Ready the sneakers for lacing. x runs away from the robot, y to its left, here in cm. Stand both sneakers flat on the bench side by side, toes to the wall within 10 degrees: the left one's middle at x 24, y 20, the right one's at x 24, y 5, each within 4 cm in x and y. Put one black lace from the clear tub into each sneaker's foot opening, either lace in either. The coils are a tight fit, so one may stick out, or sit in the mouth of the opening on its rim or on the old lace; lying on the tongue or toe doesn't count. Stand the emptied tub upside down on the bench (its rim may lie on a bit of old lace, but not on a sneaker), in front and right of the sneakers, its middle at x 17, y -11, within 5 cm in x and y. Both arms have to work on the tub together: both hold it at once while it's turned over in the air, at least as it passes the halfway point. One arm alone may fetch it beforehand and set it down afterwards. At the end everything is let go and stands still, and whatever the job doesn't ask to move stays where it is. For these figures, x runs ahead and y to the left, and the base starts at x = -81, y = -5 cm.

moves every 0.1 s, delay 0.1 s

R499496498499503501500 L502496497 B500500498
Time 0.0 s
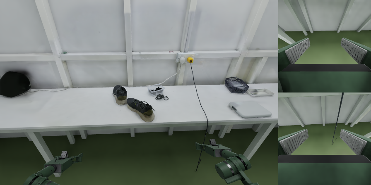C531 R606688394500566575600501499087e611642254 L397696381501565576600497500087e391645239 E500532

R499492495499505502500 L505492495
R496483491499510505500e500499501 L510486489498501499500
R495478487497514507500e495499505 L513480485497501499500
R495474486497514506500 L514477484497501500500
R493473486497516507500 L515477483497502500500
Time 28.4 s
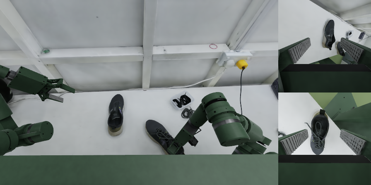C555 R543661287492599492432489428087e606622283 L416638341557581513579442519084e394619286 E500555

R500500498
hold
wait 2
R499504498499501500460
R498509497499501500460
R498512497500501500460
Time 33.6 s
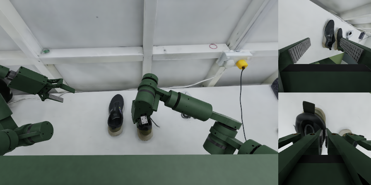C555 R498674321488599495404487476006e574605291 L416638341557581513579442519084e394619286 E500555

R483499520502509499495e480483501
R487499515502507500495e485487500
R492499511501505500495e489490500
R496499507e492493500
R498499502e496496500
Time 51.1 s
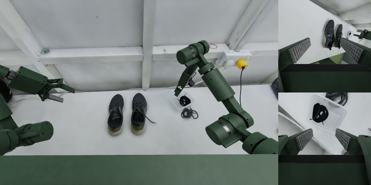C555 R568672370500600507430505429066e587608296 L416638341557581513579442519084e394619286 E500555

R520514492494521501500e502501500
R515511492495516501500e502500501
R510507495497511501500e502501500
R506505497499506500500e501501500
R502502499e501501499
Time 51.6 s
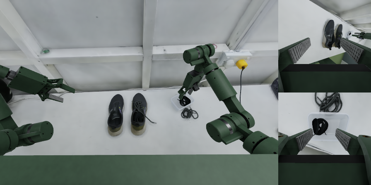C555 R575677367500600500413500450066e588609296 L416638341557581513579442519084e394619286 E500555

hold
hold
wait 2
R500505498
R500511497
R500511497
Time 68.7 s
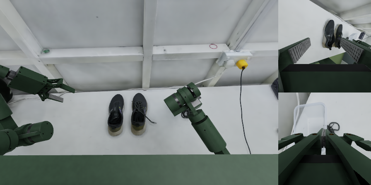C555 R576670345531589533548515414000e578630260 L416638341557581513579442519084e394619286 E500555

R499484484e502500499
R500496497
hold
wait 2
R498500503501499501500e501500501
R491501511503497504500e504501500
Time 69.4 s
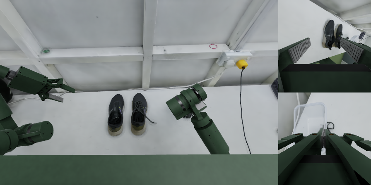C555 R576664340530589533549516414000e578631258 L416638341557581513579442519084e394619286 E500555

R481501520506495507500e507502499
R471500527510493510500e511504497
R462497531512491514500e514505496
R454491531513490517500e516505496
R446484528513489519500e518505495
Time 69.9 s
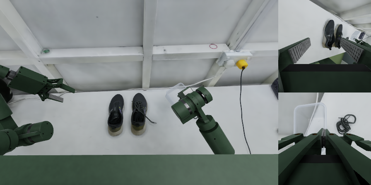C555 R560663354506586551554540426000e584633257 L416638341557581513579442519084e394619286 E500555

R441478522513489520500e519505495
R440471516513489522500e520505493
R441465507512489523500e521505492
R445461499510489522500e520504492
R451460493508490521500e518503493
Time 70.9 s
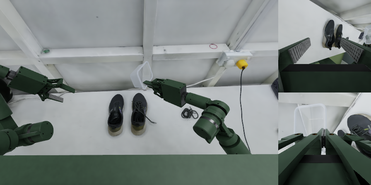C555 R509630357437542565523590464000e601636251 L416638341557581513579442519084e394619286 E500555

hold
hold
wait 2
L506500501500500498500e502501499
L522502505500502493500e506503496
L542504508500504487500e512507493
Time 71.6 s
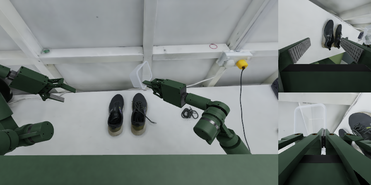C555 R508629357436541565522591464000e601637250 L421638342561578512576438518084e396621284 E500555

L560503509500505481500e517509489
L574500510500505475500e521511485
L581495510499503470500e525512483
L583488511497500468500e527511481
L579483512494496467500e528510479
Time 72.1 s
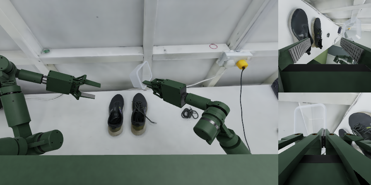C555 R508629357436541565522591464000e601637250 L461635349591540508538409515084e407625277 E500555

L570481515492493467500e528509478
L558482519490491468500e526506479
L545487521488489471500e525504480
L534493520487488476500e523503481
L524498518488490481500e518502484
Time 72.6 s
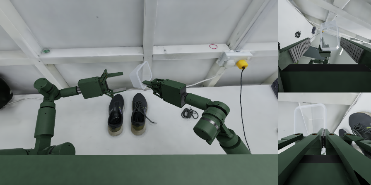C555 R508629357436541565522591464000e601637250 L489627360596488525479408534084e420629267 E500555

L516501514490492487500e513500489
L509502508494495493500e508500493
L503501502498499497500e502500498
hold
hold
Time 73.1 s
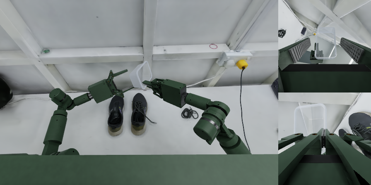C555 R508629357436541565522591464000e601636251 L494627364592478533465416541084e425629263 E500555

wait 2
R500495500500500500507 L507492503
R500489500 L513485506
R500486501 L516482506
R500485501 L517482506
R500486500 L516482505
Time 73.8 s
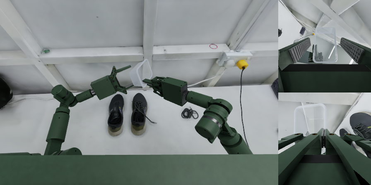C555 R509625357436542565522591464000e600636253 L500621367592478534465415540084e428628264 E500555

R499486500 L515483505e500500501
R499490501501500503500 L508488503501500503495e493503499
R498494501501500506500 L502494499501500506495
R499497500502500508500 L500493500502500508495
R498495501503500510500 L499491500503500510493
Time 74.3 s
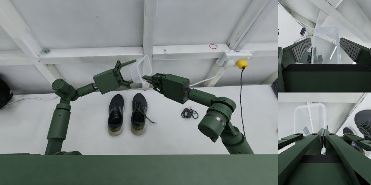C555 R508620357434536566516592465000e600636252 L504615368593483534470413539080e428628265 E500555

R497494501503500512500 L499489500504500513493e489503505
R497492501504500514500 L499487500505500515493e486502508
R496492500505500516500 L500487499505500517493
R496490500505500517500 L500485500505500517495
R495490501505500516500 L499484500505501517495
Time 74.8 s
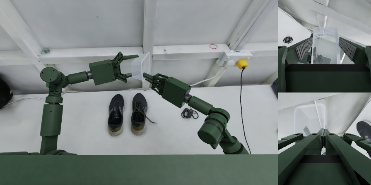C555 R506615358427512568490596473000e604638241 L503608369594506533495405532075e424627269 E500555

R495489501505500517500 L499484500505501518507
R495489501505500517500 L500484500506500518500
R494489501505500516500 L500484500506500517500
R494489501505499516500 L499485501505500516500e493482527
R495489501505499515500 L500486501505500516500e494480527
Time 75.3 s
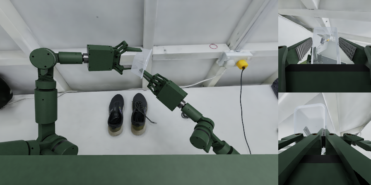C555 R503609358428481567459589482000e609638239 L503600369588533535526406523075e423620281 E500555

R495491501503500511500 L500489500504500513500
R496492501503500508500 L500490500503500510500
R498495500502500505500 L500495501502500505500
L500498501
hold
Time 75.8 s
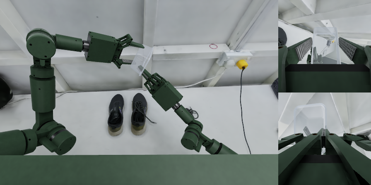C555 R502605359433466566445582486000e611637244 L503595369581546537542411518075e422613290 E500555

hold
R500500500500500500530
R501500500500500500530
R507502498500500500523
R512505497500500500505
R513507497
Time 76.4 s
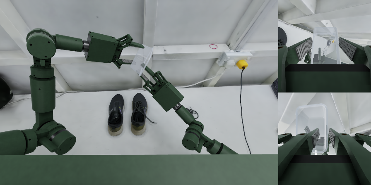C555 R503605358433466566445582486029e612637244 L503596369581546537542411518075e421613290 E500555

R512506496
R512506496
R508504498
R516491496
R526479493
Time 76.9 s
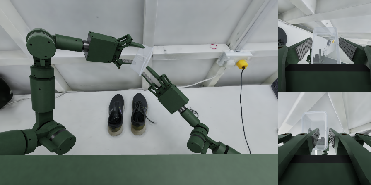C555 R509606356433466565445582486029e619636242 L503596369581546537542411518075e421613290 E500555

R535473491500500500540
R540469489500500500540
R541468489500500500540
R541468489499500500527
R538471490500500500515
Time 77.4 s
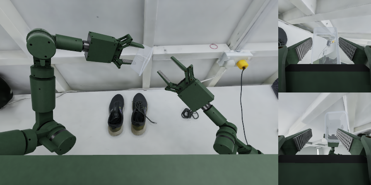C555 R529590351432466565445582486075e633632235 L503596369581546537542411518075e421613290 E500555

R534474490500500500507
R519486495
R505497499
hold
hold
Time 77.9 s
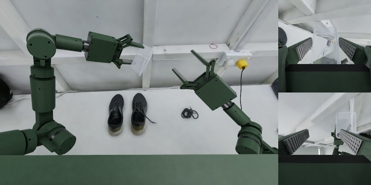C555 R540582348432466565445582486084e643628231 L503596369581546537542411518075e422613290 E500555

hold
L501502499e500500500
L506506498502502502500e501500499
L512512498504505504500e503500499
L518518496506508506500e504500499
L523524494508510507500e504500498
L527529492509511508500e505501497
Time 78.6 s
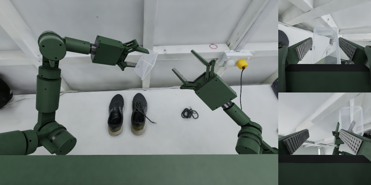C555 R540582348432466565445582485084e643628231 L509602367580549533550414507075e423613290 E500555

L530534489510513510500e507501497
L532538486512515511500e508500496
L533541484514516511500e508501495
L533545482514518512500e508501495
L533548479515519512500e509500496
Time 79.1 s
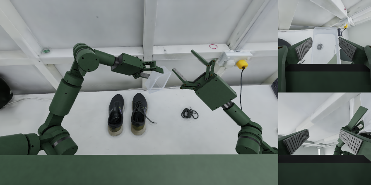C555 R540582348432466565445582485084e643628231 L528625360577560522564431467075e427614287 E500555

L531548477516520511500e509502494
L528550475516521511500e509501494
L526549474516521511500e509500495
L523549473516522511500e509500495
L520547473515522510500e509499495
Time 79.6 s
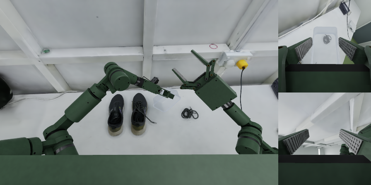C555 R540582348432466565445582485084e643628231 L543652347570570513553462424075e431615285 E500555

L517544474515520509500e508500495
L514541476514519508500e508500495
L510537478512518508500e508499495
L508532481511516507500e507499496
L506527484510514505500e505500496
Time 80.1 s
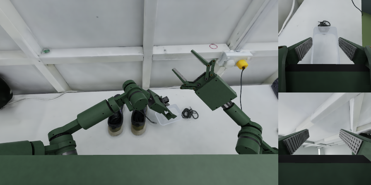C555 R540582348432466565445582485084e643628231 L550673335562578509525491404075e435615282 E500555

L504521487508512504500e504500497
L503516490505509503500e503499498
L502509494503504502500e502500499
L500503497e500501499
L500500499
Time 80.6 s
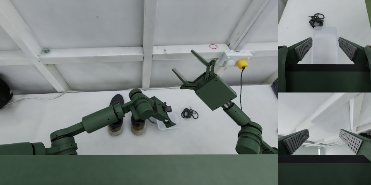C555 R540582348432466565445582485084e643628231 L551680331559580508512500401075e437615281 E500555

hold
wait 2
L500506500
L500512500
L500511500
L500510500
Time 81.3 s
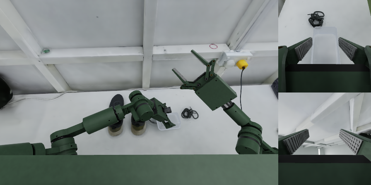C555 R540582348432466565445582485084e643628231 L551683331559580508513500401075e437615281 E500555

L500512499
L500511499e504502493
L500505500500501500514e504501494
L500502499499501500511
L499501499499500500508
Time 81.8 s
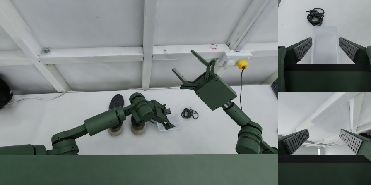C555 R540582348432466565445582485084e643628231 L551688330559580507512500401082e438615279 E500555

hold
hold
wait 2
L499490500
L498479500
L492465499
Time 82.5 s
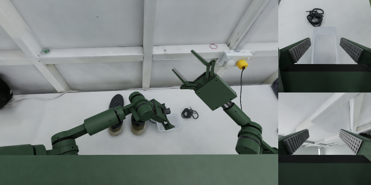C555 R540582348432466565445582485084e643628231 L551684330560580507512499401083e438616279 E500555

L486455499
L484452499
L482452499
L485462499
L489471500
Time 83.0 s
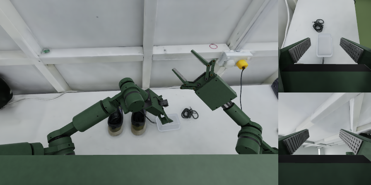C555 R540582348432466565445582485084e643628231 L542660329560580507512500401083e433616282 E500555

L494485500
L499496501
hold
hold
hold
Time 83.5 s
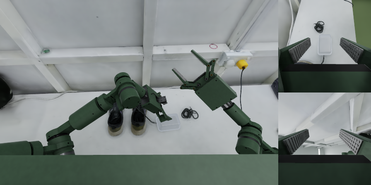C555 R540582348432466565445582485084e643628231 L540656329560580507512500401083e433616283 E500555

hold
hold
hold
hold
hold
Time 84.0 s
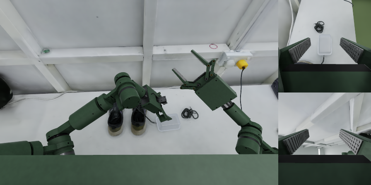C555 R540582348432466565445582485084e643628231 L540656329560580507512500401083e433616283 E500555

hold
hold
hold
hold
hold
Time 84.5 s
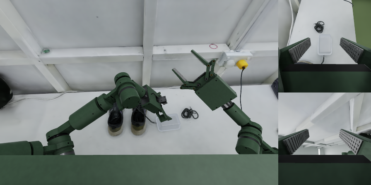C555 R540582348432466565445582485084e643628231 L540656329560580507512500401083e433616283 E500555

done
